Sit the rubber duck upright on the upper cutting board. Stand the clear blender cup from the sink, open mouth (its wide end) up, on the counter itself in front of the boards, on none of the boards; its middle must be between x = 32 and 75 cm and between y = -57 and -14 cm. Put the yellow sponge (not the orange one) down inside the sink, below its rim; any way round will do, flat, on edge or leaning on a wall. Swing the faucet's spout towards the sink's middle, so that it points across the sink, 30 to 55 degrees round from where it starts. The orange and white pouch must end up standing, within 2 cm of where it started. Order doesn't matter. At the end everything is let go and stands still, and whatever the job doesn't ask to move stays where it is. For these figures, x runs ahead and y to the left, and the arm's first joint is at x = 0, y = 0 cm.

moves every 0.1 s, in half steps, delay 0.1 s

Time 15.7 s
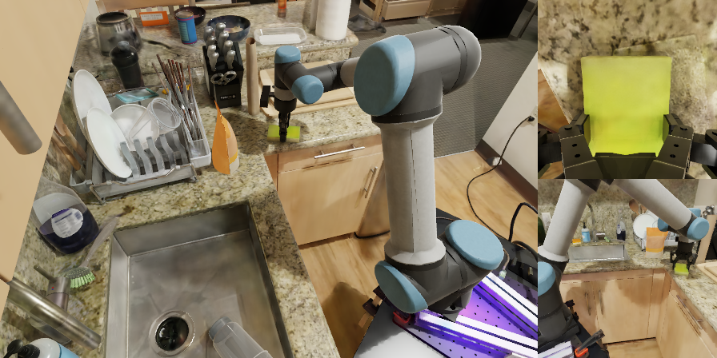C547 R514687474500600501510499599056

R500506500
R500504500
R500506500
R500506500
R500484500
R500462500
R501418497
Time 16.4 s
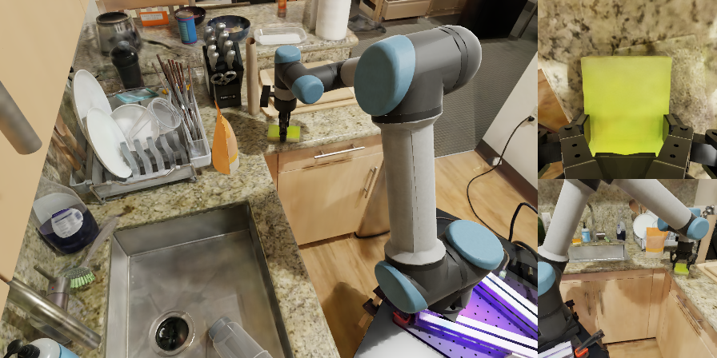C547 R514685474500600500510500599056

R500390496
R500388475500496500490
R500408454500492500490
R501448410500486500490
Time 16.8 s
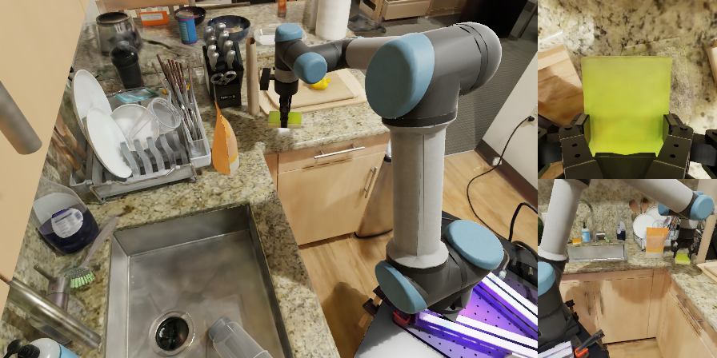C547 R515666469500600500507500600056

R502470383501480502490
R503494355501476502490
R501496351501474502490
R488502349500476500490
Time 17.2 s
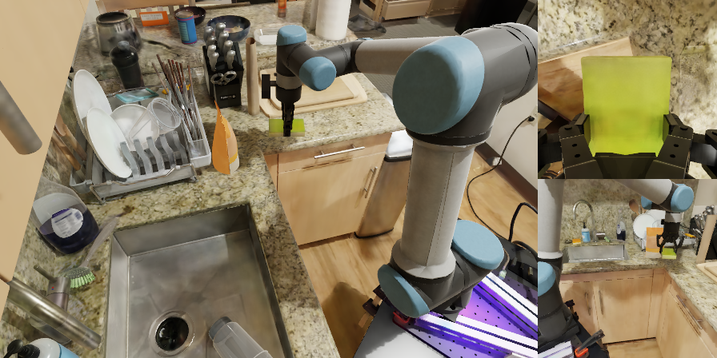C547 R515665447500600500495500600056

R476502351500476500490
R457506355502480499490
R448506358502484499490
R431508365500492500490
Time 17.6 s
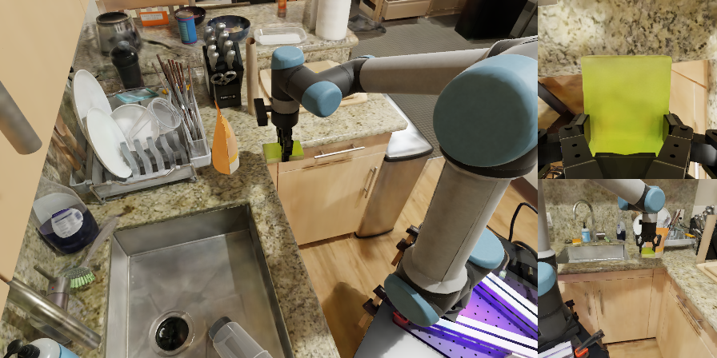C547 R509666421500600500482500598056

R423508371
R412512377
R407514380
R401514385
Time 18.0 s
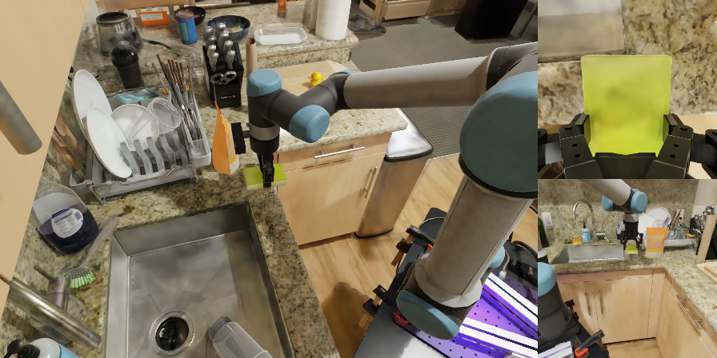C547 R494668398500600499481501598056

R396514388
R393522392
R394532394
R400554400
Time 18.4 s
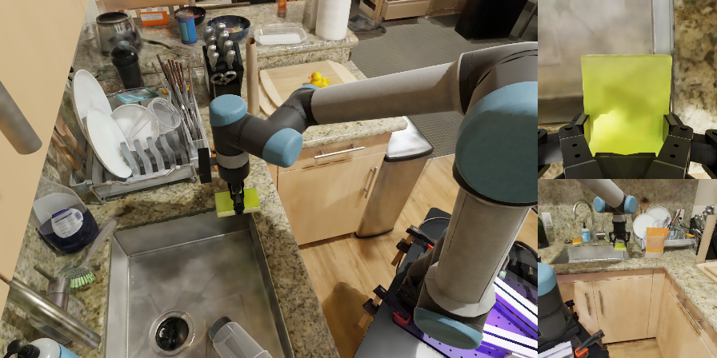C547 R476672378500600499481501598056

R406572407
R424604427
R438622445
R461642471
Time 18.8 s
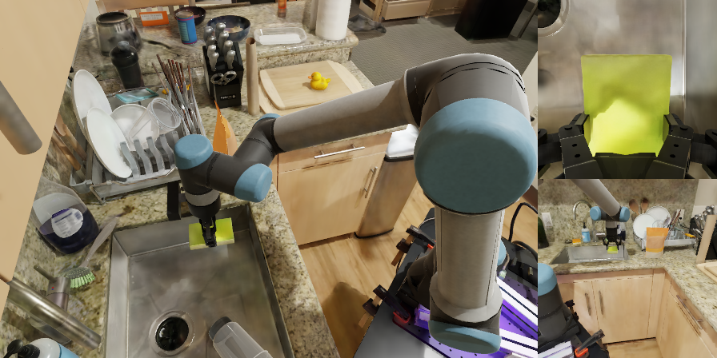C547 R462688364500600500481500598056

R475648484
R488640495
R491628496
R494598497
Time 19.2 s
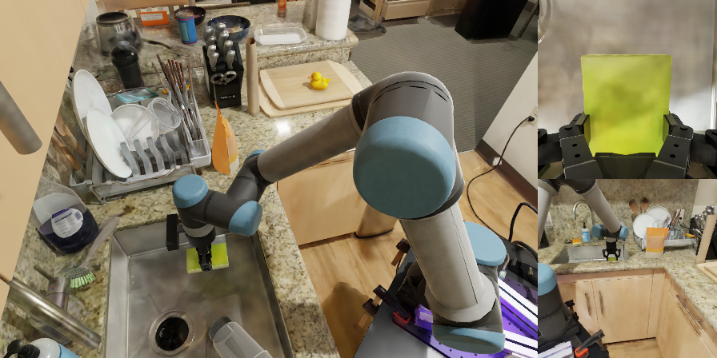C547 R458712362500600500481500598056

R496578497
R499552498
R500542500
R502524499
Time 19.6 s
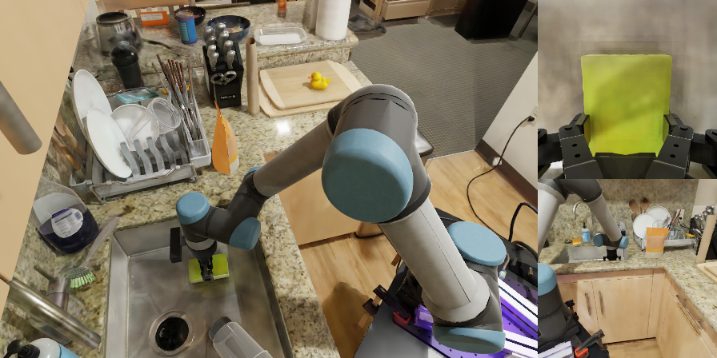C547 R457724362500600500481500598056

R502512499
R502504499
hold
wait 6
R500500500500500500529
